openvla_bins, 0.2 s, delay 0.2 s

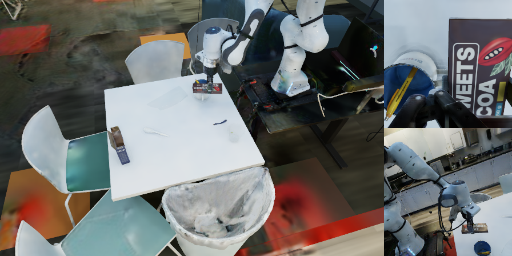R 97 -222 1367, 1 64 77, -5 77 -64, 64. Camera 1058, 0 -64 -77

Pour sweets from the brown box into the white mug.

128 128 128 128 128 129 70
